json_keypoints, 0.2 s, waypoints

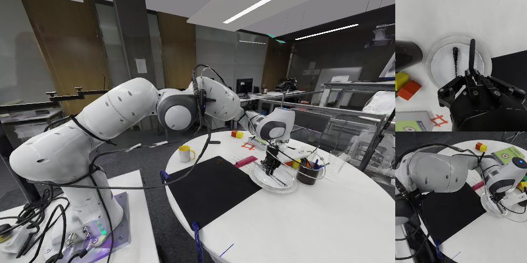R 760 -165 69, 1 2 -100, -98 20 0, 14. Camera 171 -494 538, 43 82 -37, 88 -47 -3
{"arm": {"points": [759.1, -168.0, 188.9, 776.6, -168.6, 69.0, 743.4, -161.7, 68.9]}}

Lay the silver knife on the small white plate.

{"arm": {"points": [763.0, -166.5, 167.7, 772.1, -168.4, 47.7, 752.5, -164.5, 47.8]}}
